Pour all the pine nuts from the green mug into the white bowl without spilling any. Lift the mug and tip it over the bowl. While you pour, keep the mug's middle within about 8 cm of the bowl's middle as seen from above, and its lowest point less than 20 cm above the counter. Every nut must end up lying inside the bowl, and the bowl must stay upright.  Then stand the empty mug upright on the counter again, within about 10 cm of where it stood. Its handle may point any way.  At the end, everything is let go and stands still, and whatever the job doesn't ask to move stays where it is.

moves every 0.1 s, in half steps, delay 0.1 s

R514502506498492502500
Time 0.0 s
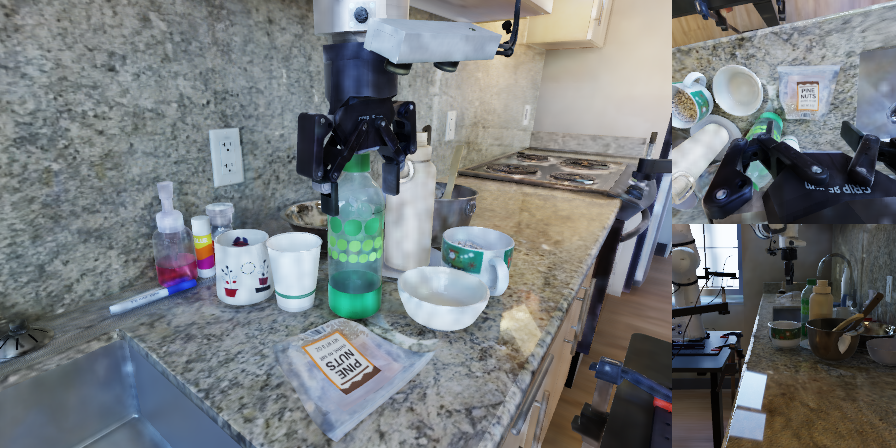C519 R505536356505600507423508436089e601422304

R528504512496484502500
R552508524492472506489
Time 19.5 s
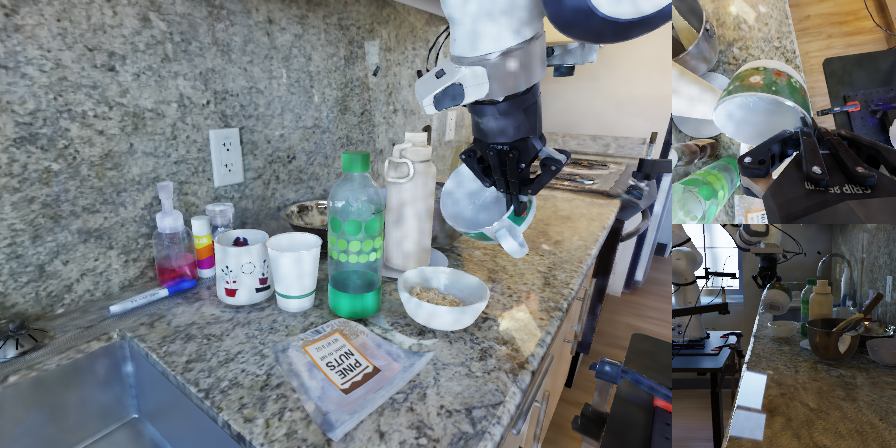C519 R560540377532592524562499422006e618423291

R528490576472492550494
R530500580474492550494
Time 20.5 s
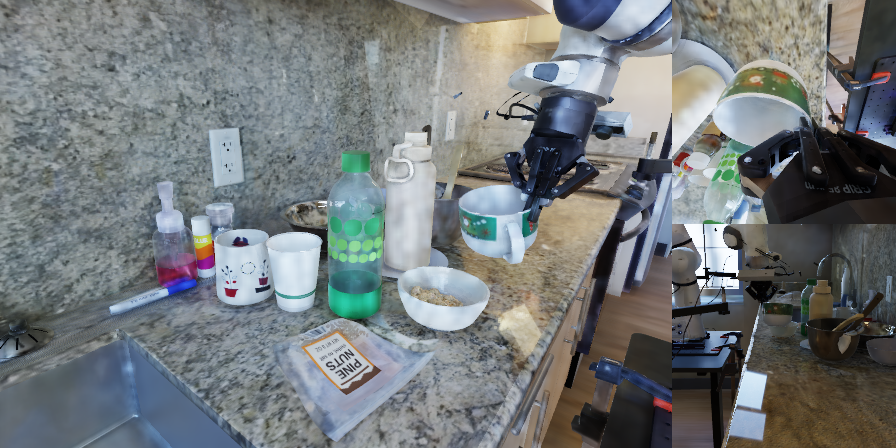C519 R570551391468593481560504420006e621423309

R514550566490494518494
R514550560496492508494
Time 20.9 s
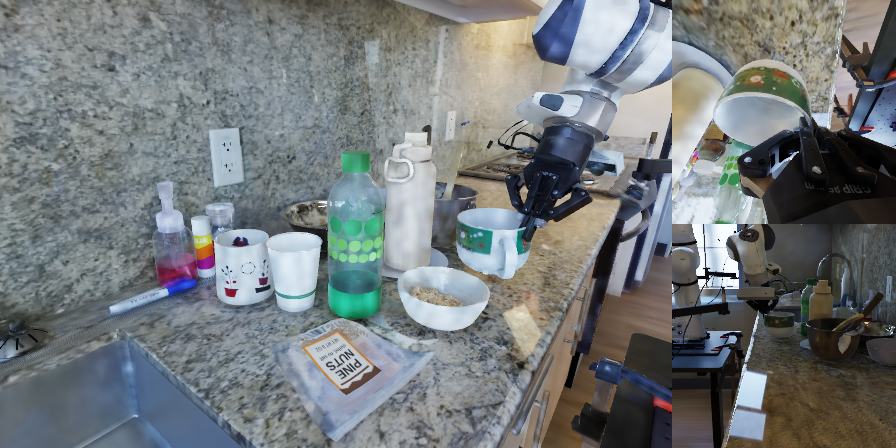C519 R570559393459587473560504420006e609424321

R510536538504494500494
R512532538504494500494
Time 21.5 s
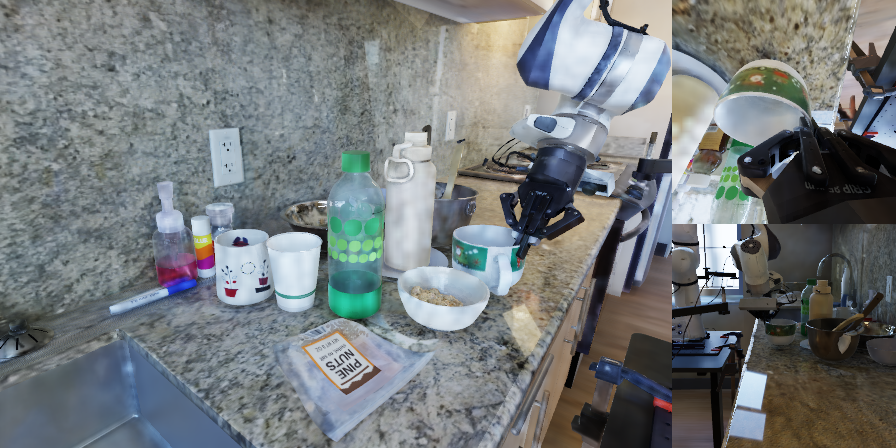C519 R570566394458586472560503420006e602425327

R510520534508494498494
R510520534508496498494
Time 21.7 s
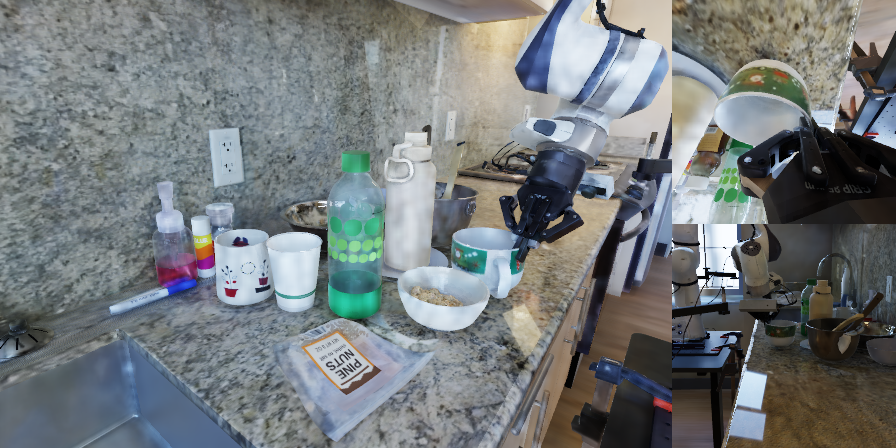C519 R570567393458586471561503421006e601426328

R510514536508496498494
R510510536508496496494
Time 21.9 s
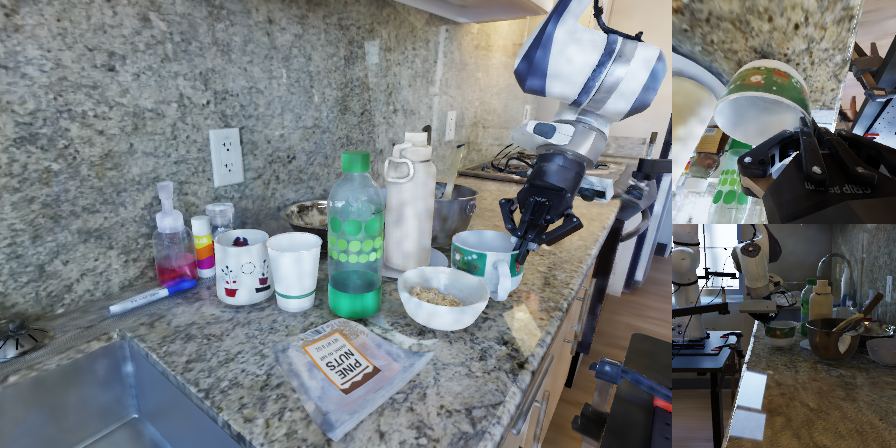C519 R569568393458586471561503420006e600426328

R510506538508496496494
R512506536508496496494
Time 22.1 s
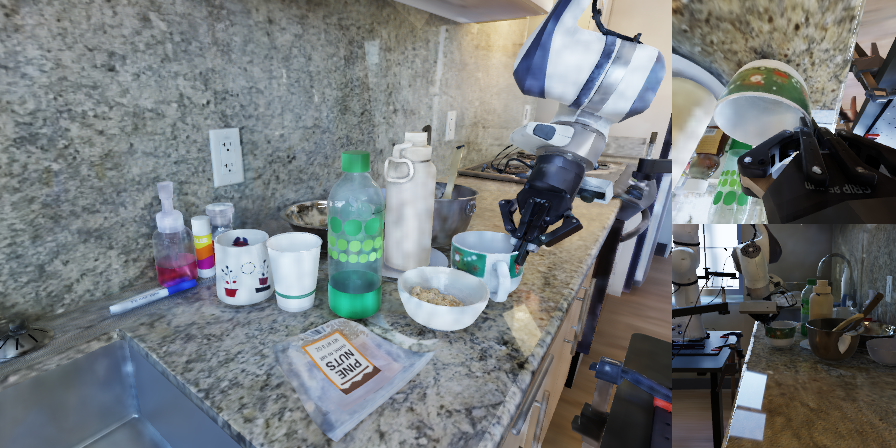C519 R569568393458586471561503421006e600426329

R512506536508496496494
R512506534508496496494
R512506530508496496494
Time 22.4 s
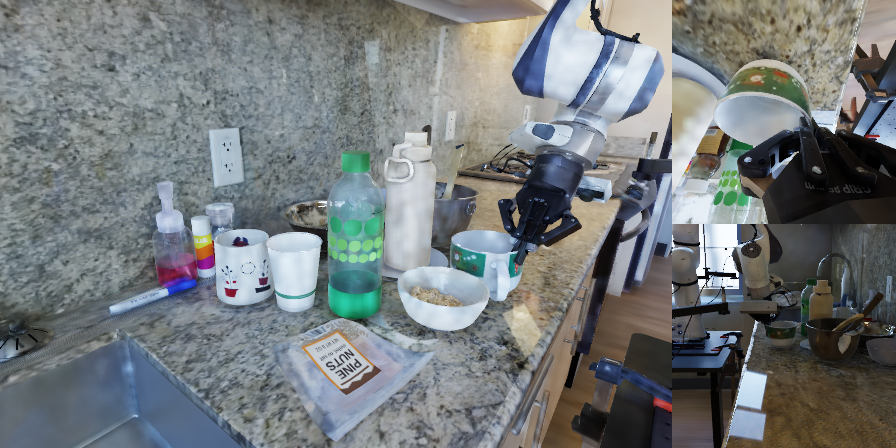C519 R570568395458586472561504421006e599426329

R510506522506498498494
R508506514
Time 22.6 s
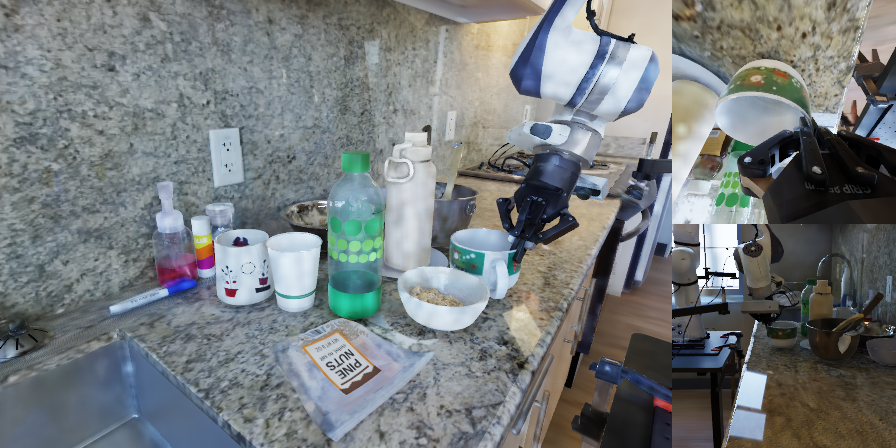C519 R570568397459587473562504422006e598427330

R506504506
R504504502
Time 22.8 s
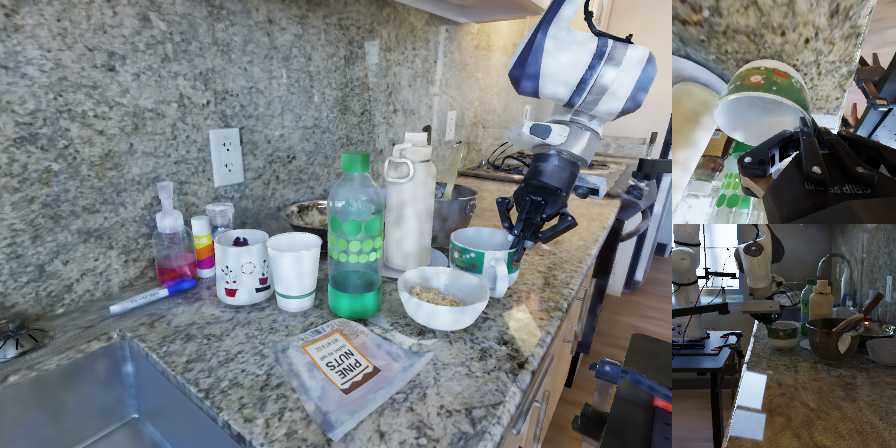C519 R571568398459587473562505422006e598427330

R502504500
R502502498
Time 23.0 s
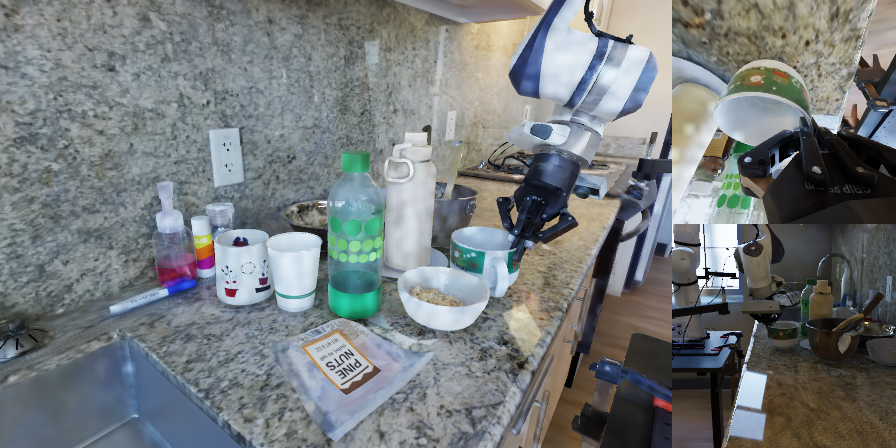C519 R571568398459587474562505422006e598427330

R500502496
R500502496
R500502496
R500502496
R500502496
R502502496
R502502496
R502502496500500500528
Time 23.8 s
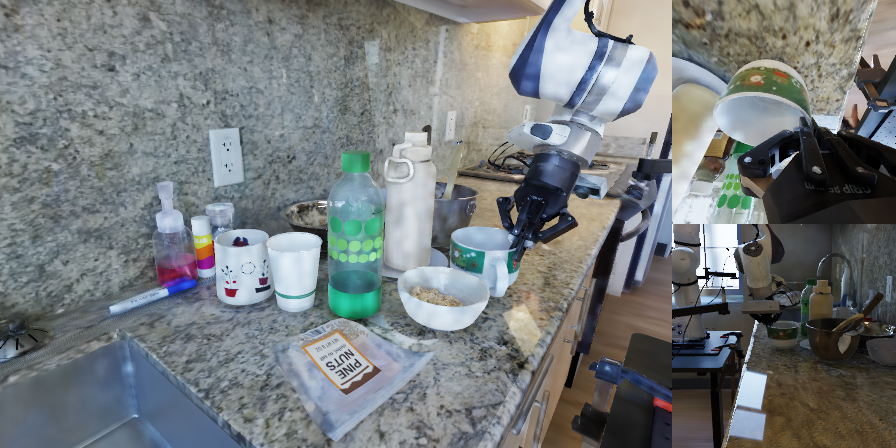C519 R571568398459588474562505422006e598427330

R502502496500500500528
R500502496500500500527
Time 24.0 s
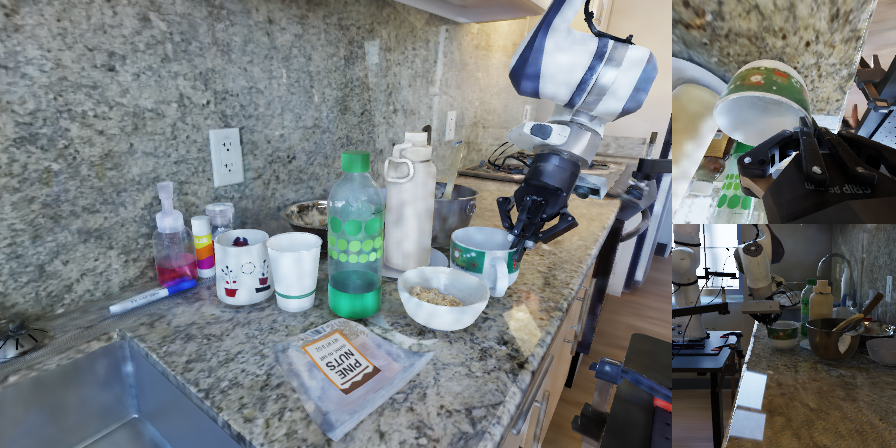C519 R571569398460588474562505422016e598427330

R498500496498500500518
R498498498498500500509
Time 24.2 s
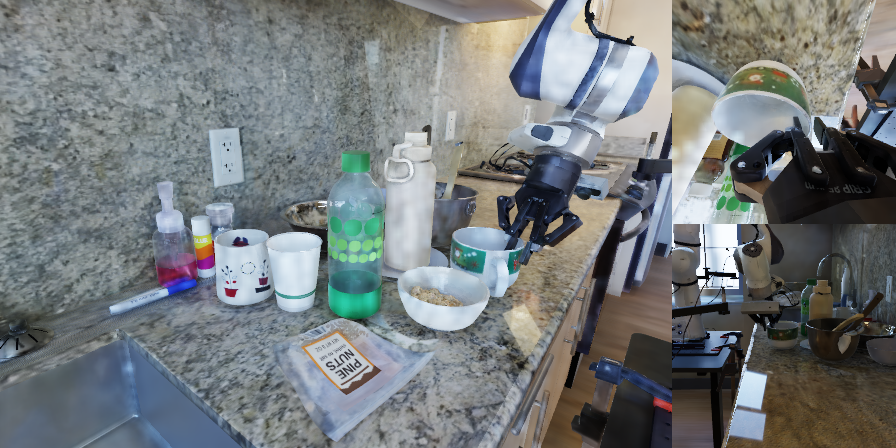C519 R571569398460588474562505422033e598427330

hold
hold
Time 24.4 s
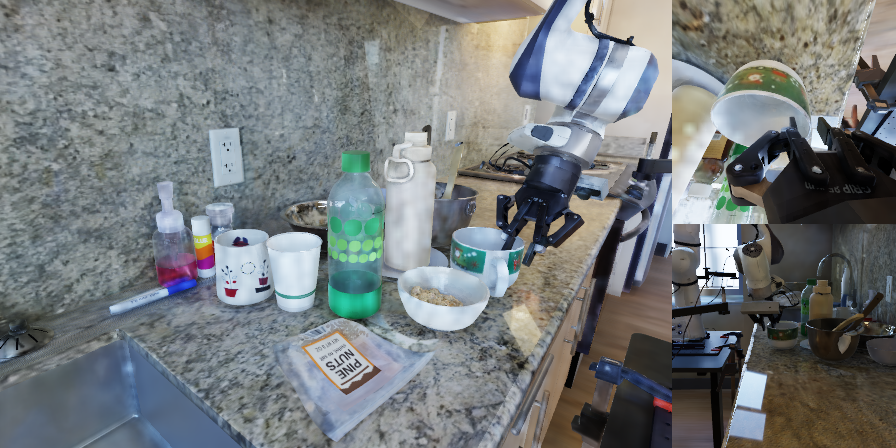C519 R571569398460588474562505422034e598427330

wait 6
R498478498
R498458498
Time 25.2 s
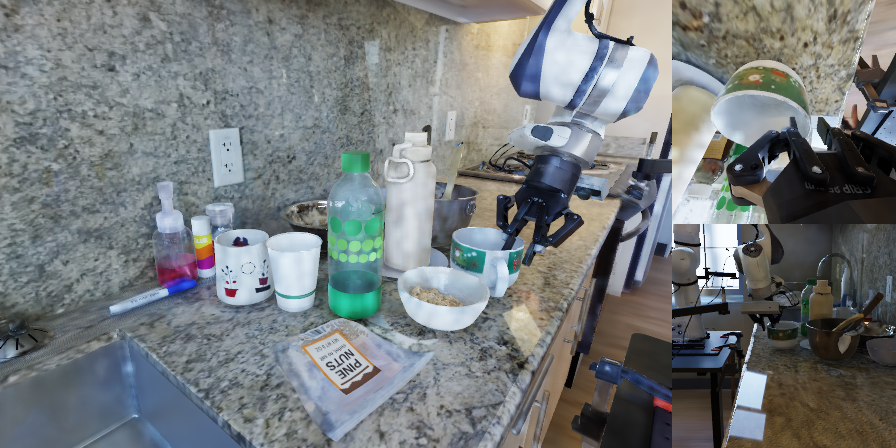C519 R571569398460588474562505421034e598427330

R498418500500498500512
R500382500500498502512
